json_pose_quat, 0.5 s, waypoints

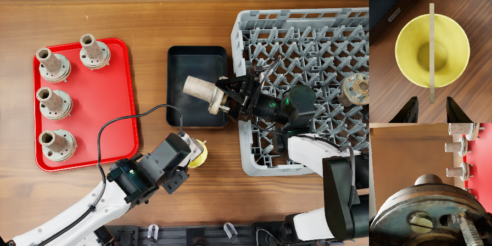R 336 -63 211, 35 94 -2, -3 0 -100, 92. L 183 40 110, 29 -34 -89, -77 -64 0, 27. Camera 42 30 909, 30 -1 -95, -3 -100 0
{"right": {"position": [0.336, -0.063, 0.211], "rotation": [0.693, -0.699, 0.137, -0.113], "gripper": 0.092}, "left": {"position": [0.183, 0.040, 0.110], "rotation": [0.097, 0.881, -0.411, 0.212], "gripper": 0.027}}

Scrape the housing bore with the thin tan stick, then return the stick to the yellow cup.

{"right": {"position": [0.337, -0.063, 0.212], "rotation": [0.691, -0.702, 0.132, -0.112], "gripper": 0.052}, "left": {"position": [0.184, 0.042, 0.090], "rotation": [0.088, 0.889, -0.409, 0.186], "gripper": 0.026}}
